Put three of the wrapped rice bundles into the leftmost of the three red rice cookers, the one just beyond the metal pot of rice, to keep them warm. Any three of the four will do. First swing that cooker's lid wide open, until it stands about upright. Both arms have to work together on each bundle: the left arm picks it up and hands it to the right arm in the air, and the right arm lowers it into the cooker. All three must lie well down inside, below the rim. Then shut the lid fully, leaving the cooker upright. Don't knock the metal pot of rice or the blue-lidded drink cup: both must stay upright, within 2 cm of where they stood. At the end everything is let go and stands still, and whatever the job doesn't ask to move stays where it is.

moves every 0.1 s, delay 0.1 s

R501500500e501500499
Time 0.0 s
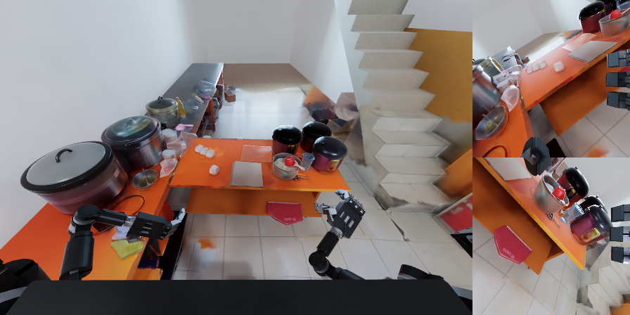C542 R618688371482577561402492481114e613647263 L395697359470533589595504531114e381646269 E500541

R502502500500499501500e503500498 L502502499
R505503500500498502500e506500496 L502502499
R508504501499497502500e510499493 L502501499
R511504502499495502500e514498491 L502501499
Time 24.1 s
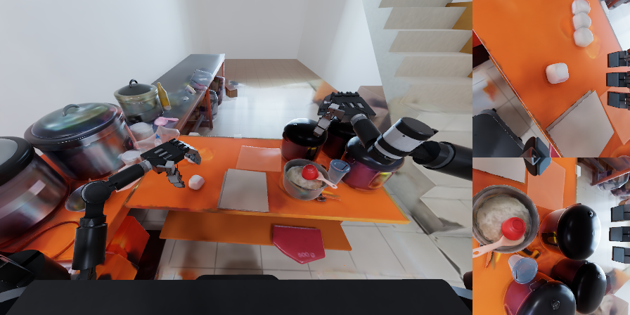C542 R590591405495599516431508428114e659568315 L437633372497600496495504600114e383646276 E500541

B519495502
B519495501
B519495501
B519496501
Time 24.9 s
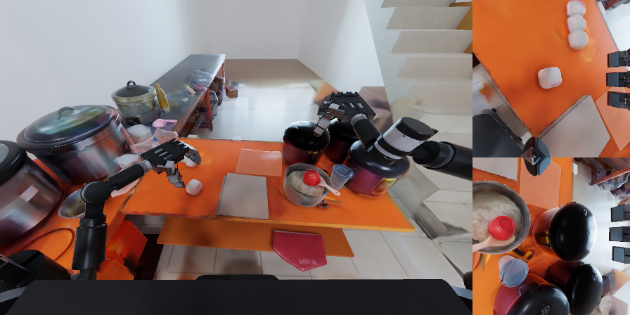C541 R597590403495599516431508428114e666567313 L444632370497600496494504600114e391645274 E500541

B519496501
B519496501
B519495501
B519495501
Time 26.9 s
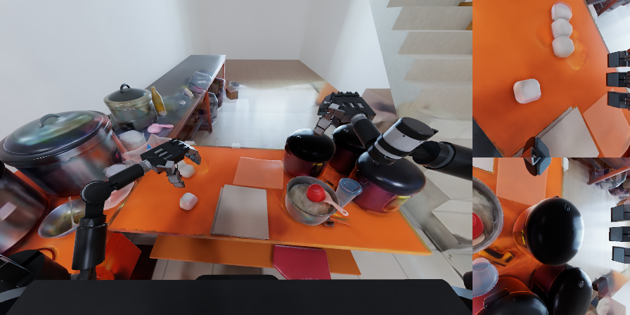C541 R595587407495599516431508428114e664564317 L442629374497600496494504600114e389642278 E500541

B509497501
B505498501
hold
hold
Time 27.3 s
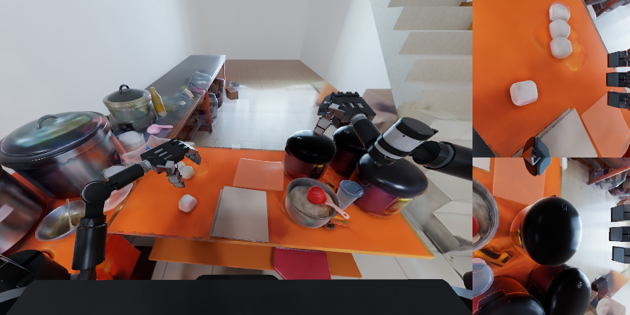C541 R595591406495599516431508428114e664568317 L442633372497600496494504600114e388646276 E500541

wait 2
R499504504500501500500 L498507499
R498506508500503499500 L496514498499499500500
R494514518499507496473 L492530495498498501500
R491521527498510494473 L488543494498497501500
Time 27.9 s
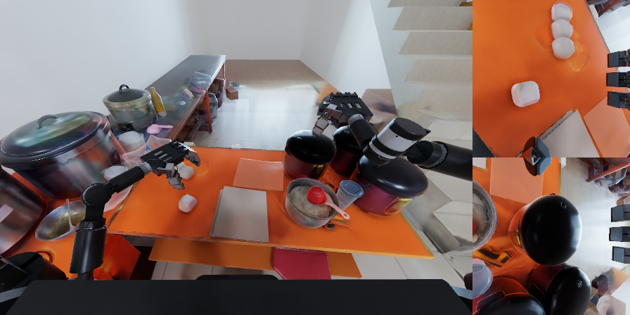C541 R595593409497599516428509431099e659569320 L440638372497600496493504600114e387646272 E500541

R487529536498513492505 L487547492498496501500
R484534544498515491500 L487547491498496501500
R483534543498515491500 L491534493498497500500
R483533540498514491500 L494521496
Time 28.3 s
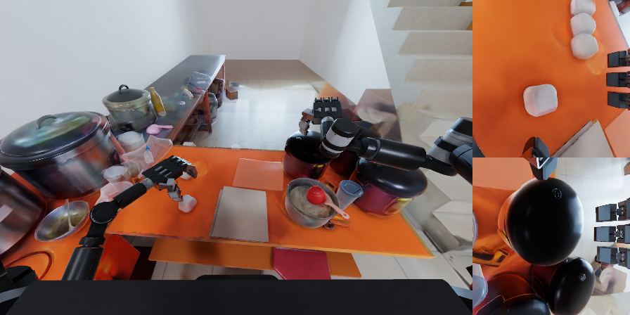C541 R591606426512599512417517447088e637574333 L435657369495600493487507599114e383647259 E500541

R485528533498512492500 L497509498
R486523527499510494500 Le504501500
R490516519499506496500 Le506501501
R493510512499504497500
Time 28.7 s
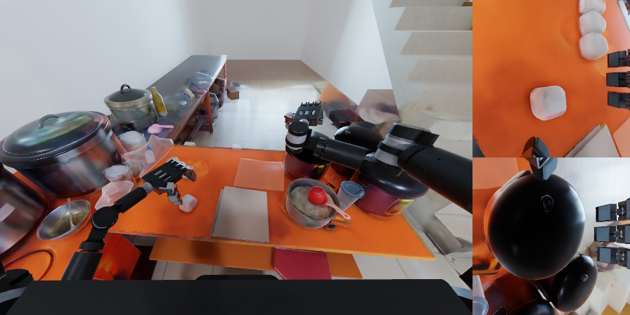C541 R586616439525597506411525463088e610581338 L433660368495600493487507599114e382647256 E500541

R496505506
R497501501
hold
hold
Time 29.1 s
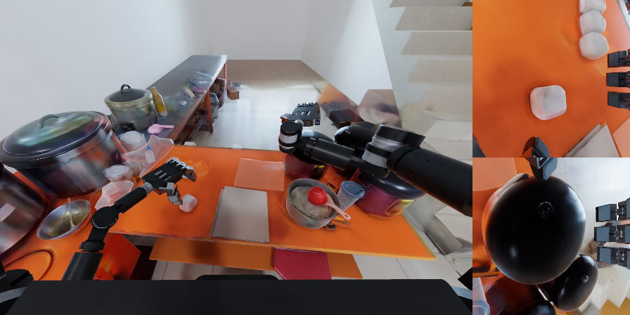C541 R585618442527596505410527465088e603582338 L434660368495600492487507599114e383647256 E500541

hold
R503504500
R505508500
R509513499
R511516499
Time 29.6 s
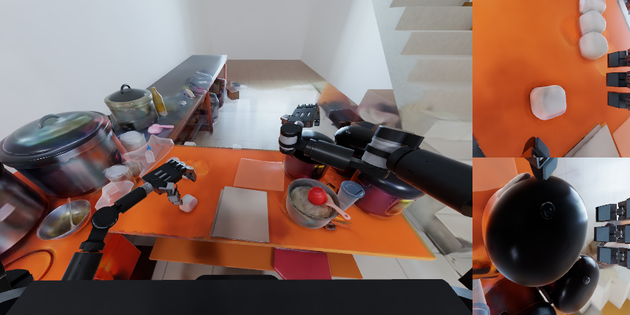C541 R586620442526596505410526465088e603583338 L434660368495600492487507599114e383647256 E500541

R512515499500500499500
R511512499
R510507500
R509503501
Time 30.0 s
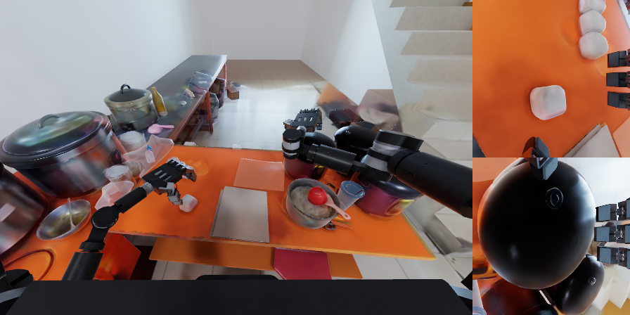C541 R591626441527596505410527465088e606585337 L434660368495600492487507599114e383647256 E500541

R508502501
R508501501
R507501501
R507501501
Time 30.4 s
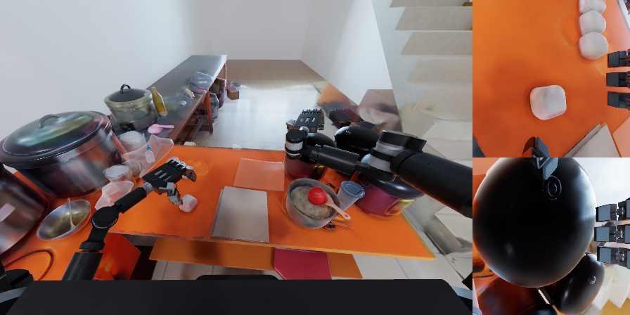C541 R594626442527596505410527465088e609586337 L434660368495600492487507599114e383647256 E500541

R506500501
R504500501
R503500500
R502500499
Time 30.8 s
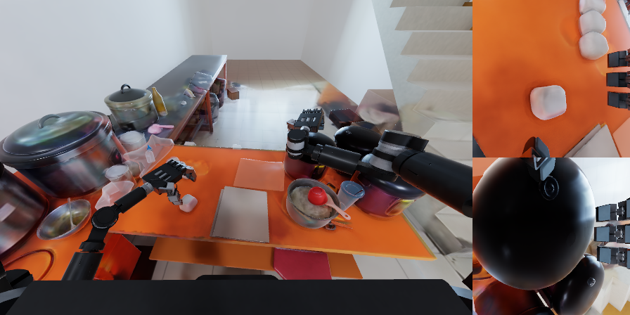C541 R594626443526596506411526464089e610585337 L434660368495600492487507599114e383647256 E500541

R502501499
R503501499
R502500499
R502500500
R503500500
R502501499
R502501499
R504497499500501501500
R506494499499502503500
R509488499498502506500
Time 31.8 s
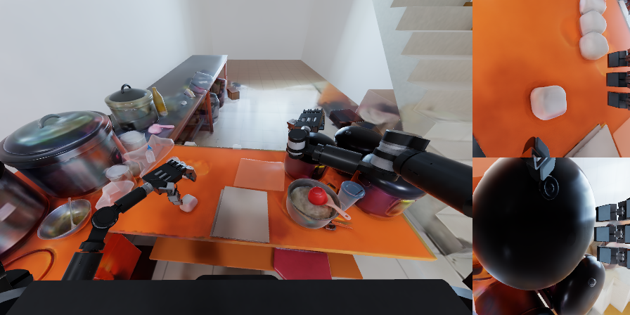C541 R595626443524597505410525464089e612585337 L434660368495600492487507599114e383647256 E500541

R512483500498501509500
R517478501498501513500
R520475502498501515500
R522475503498501514500
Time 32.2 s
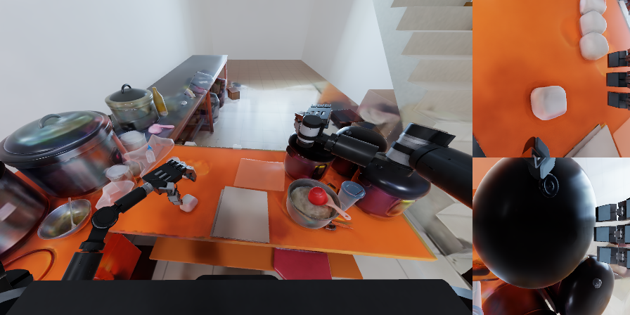C541 R599618443508600502407508465089e621579337 L434660368495600492487507599114e383647256 E500541

R522477502497500513500
R524478502498500512500
R527477503500501511500
R528478503501501511500
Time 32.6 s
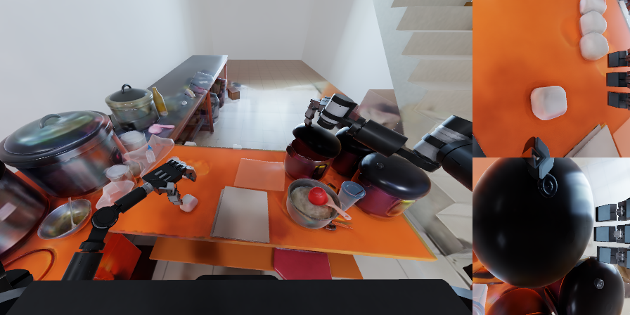C541 R607608445488599499407488464089e633573335 L434660368495600492487507599114e383647256 E500541

R529479503502500510500
R530481503503500509500
R529484503503500509500
R530485503502500508500
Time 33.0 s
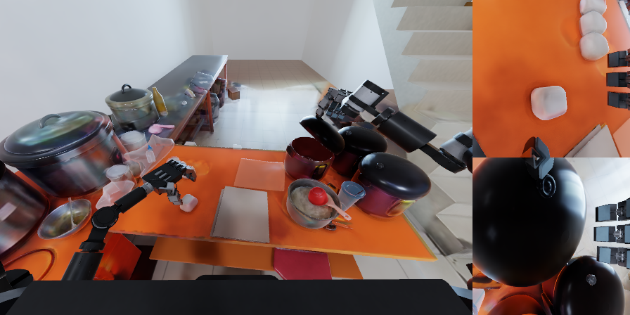C541 R618598447472596503411475463089e643570331 L434660368495600492487507599114e383647256 E500541

R532486503502500507500
R531488503503500506500
R530490503503500504500
R528492502503500503500
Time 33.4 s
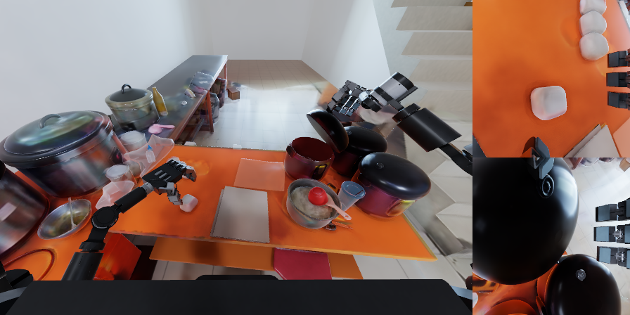C541 R629592449461592507414467461089e651568327 L434660368495600492487507599114e383647256 E500541

R528494502502500503500
R529495503502499503500
R530495503503499504500
R531498503503500504500
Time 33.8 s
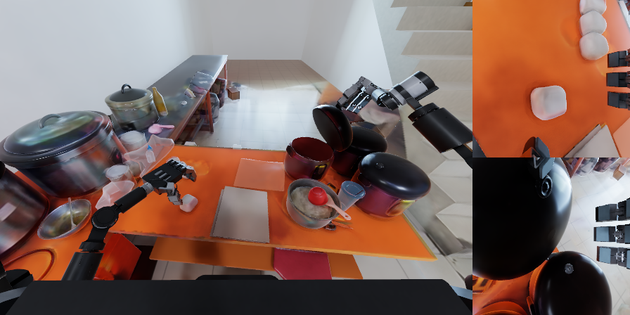C541 R640588451455589511417463458089e656568323 L434660368495600492487507599114e383647256 E500541

R531499503502500503500
R529501503502499503500
R528502503502499503500
R529503504502499503500
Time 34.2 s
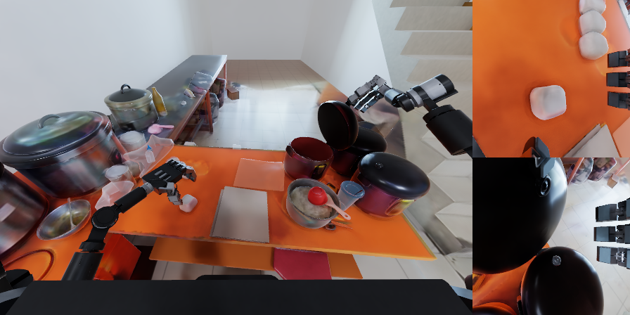C541 R652587453449585515420459456089e660569320 L434660368495600492487507599114e383647256 E500541

R530505505503499504500
R528506504503499504500
R526507503502499503500
R521507503501499503500
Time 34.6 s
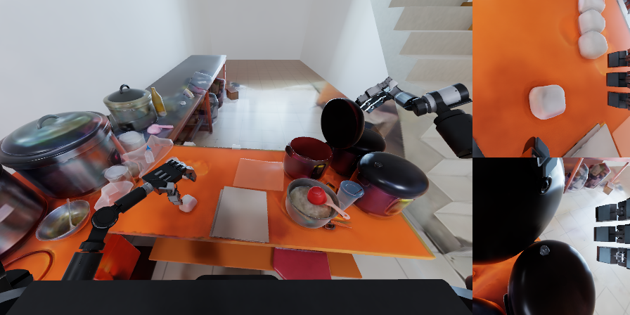C541 R665588456444581517423457453088e661569319 L434660368495600492487507599114e383647256 E500541

R515506503501499502500
R507502502
hold
hold
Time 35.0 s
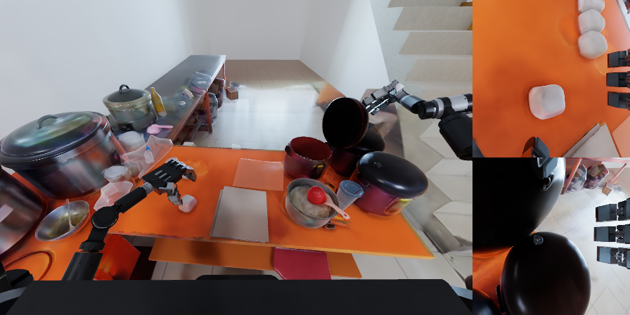C541 R671591456442580518424456452088e661569320 L434660368495600492487507599114e383647256 E500541

hold
hold
R500497501
R500493501500500501500
R499484497501500499500
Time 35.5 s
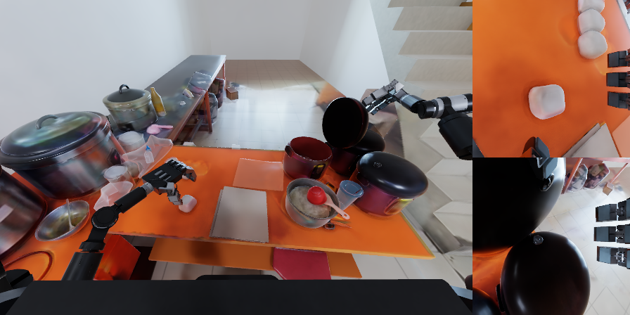C541 R671590456443580517424456452088e661568320 L434660368495600492487507599114e383647256 E500541

R499478492502500496500
R498472478502501488500
R495468466502502481500
R495471457502503477500
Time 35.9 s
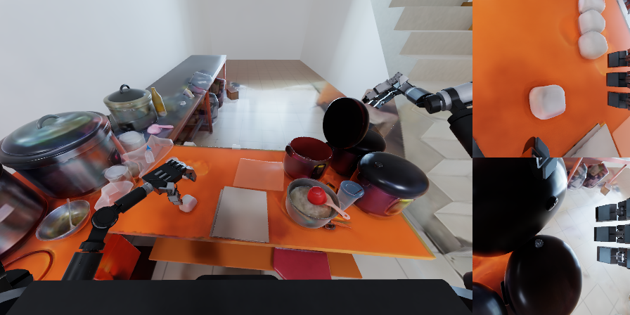C541 R668580450452586519420466451088e666568314 L434660368495600492487507599114e383647256 E500541

R491473452502502476500
R480478453501500482500
R469483456500498489500
R456492462497494498500
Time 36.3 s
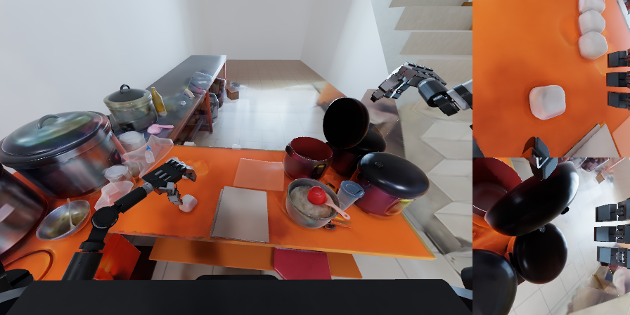C541 R660568431480595522413493451088e675568302 L434660368495600492487507599114e383647256 E500541

R446498468496492505500
R441501471495491508500
R440504471494490509500
R438507474494491512527
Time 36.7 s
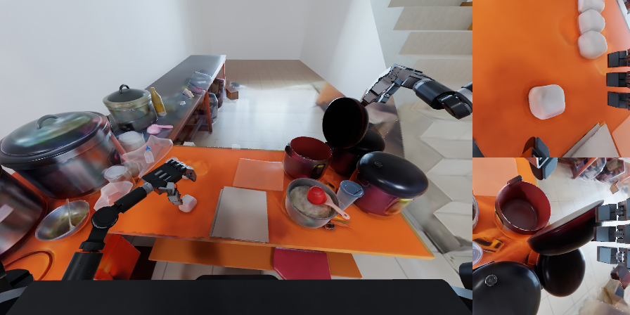C541 R637568416472595512421484442088e677568300 L434660368495600492487507599114e383647256 E500541

R438509478493492514527
R440513483491494515507
R442516487491495517500
R440520489490496520500
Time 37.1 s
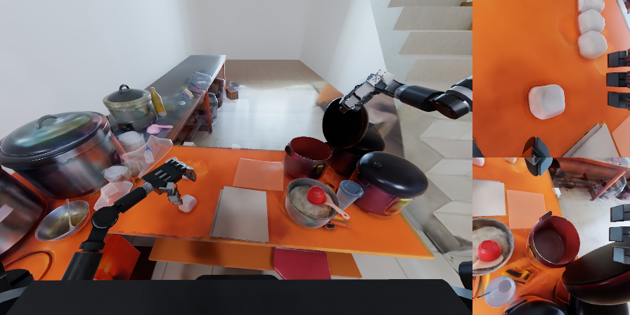C541 R611572407450587498434460437114e673566305 L434660368495600492487507599114e383647256 E500541

R437523489488496522500
R436524489488496521500
R436524490488496521500
R436524490488496522500
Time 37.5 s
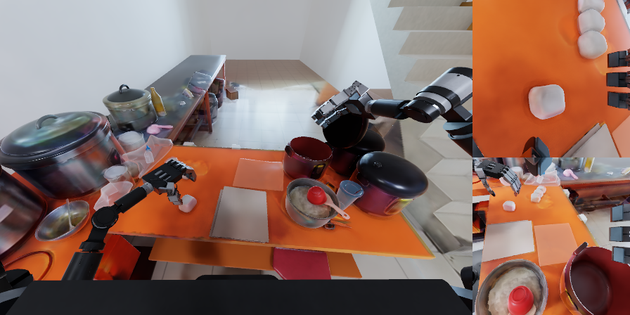C541 R584582402425564481455431443114e667566313 L434660368495600492487507599114e383647256 E500541

R436524489487496522500
R438524490487497522500
R440525490488498522500
R449527492487501522500
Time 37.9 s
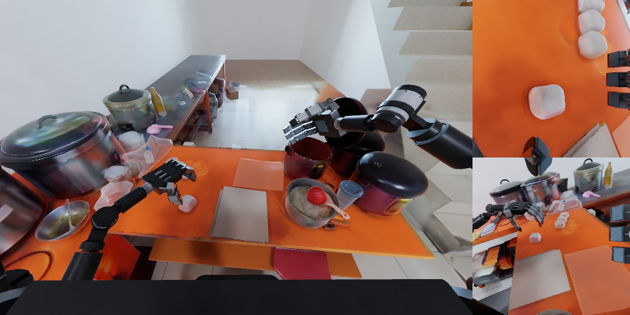C541 R557591398410530469485411457114e659571321 L434660368495600492487507599114e383647256 E500541

R457528494485503522500
R467530496484507522500
R475530498483510522500
R479530498483509520500
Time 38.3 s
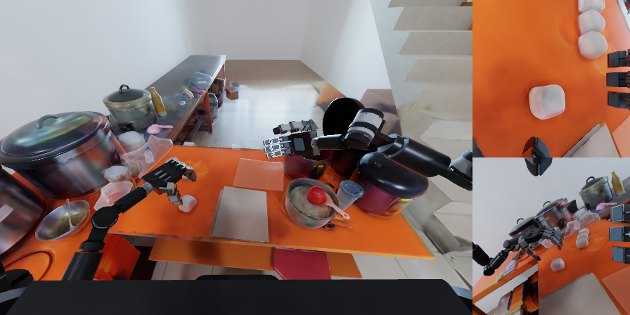C541 R540603396404489475516404479114e651580325 L434660368495600492487507599114e383647256 E500541

R481529498483509519500
R483527498485509518500
R484524498486508516500
R489517499490505511500
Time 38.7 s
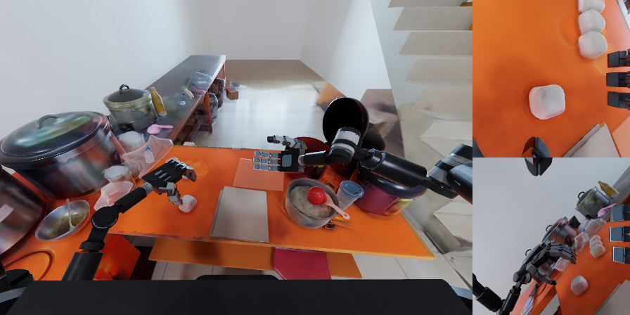C541 R532614396409458496542409498114e646590326 L434660368495600492487507599114e383647256 E500541

R493511499494503507500e492525495
R497505500497502503500e494520495
R500503500
hold
